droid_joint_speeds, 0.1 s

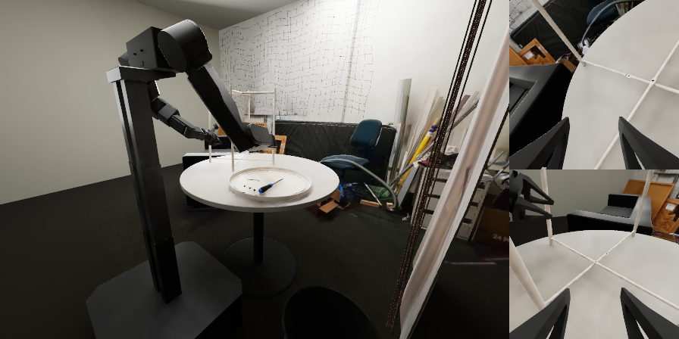R joints -30 14 26 -53 -3 57 -12, 498 -38 163, 33 92 -23, 94 -34 2, 51. L joints 39 -46 -92 96 41 54 -11, 468 244 172, 91 -4 -40, -24 -86 -46, 50. Camera -384 -854 409, 71 63 -31, 67 -75 0

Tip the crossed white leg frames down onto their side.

[0.07, -0.13, -0.51, -0.33, -0.33, -0.56, 0.62, 0.48, -0.51, 0.08, 0.55, 0.44, 0.07, 1.10, 0.41, 0.48]
